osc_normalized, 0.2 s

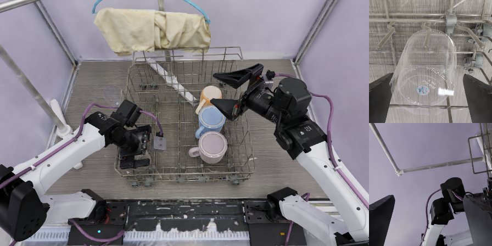R 273 -94 371, 70 70 -13, -18 1 -98, 87. L 188 172 110, 4 -34 -94, -100 -1 -3, 86. Camera -111 -6 856, 50 1 -87, -1 -100 -1

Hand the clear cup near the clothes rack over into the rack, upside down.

[0.000, 0.000, 0.000, 0.000, 0.000, 0.000, -1.00, 0.005, -0.006, 0.204, 0.000, 0.000, 0.000, -0.95]
